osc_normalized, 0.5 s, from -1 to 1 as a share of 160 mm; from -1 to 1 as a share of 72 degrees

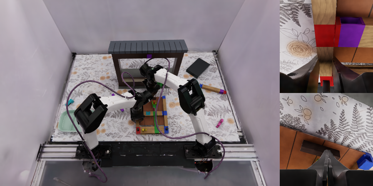R 354 -34 38, 17 8 -98, 39 -92 -1, 0. L 181 59 23, 8 1 -100, 4 -100 -1, 20. Camera -179 23 949, 51 2 -86, 0 -100 -2

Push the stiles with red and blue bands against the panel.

[0.003, 0.002, -0.003, 0.000, -0.002, 0.000, 1.00, 0.000, 0.000, 0.000, 0.000, 0.000, 0.000, 1.00]
